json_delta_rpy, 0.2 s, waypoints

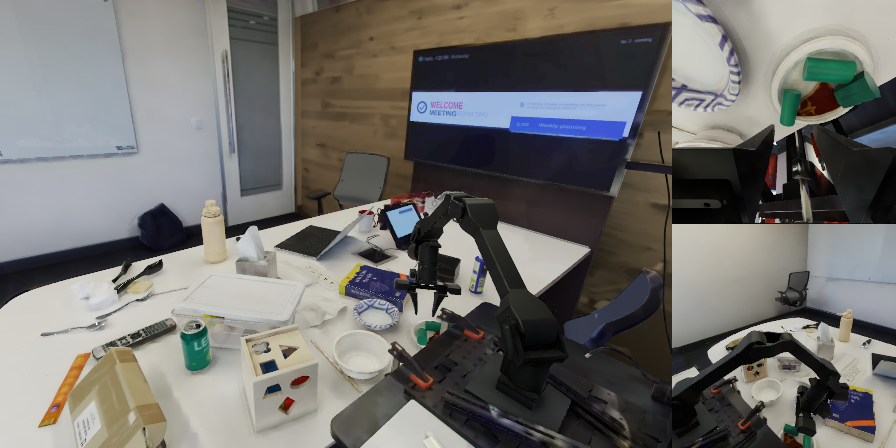R 310 -195 92, -26 31 -92, -77 -64 0, 44. Camera -87 566 659, 67 -65 -35, -68 -73 4

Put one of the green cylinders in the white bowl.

{"arm": {"position": {"x": -5.2, "y": 6.8, "z": -4.3}, "rotation": {"roll": -0.1, "pitch": 0.4, "yaw": -7.4}}}
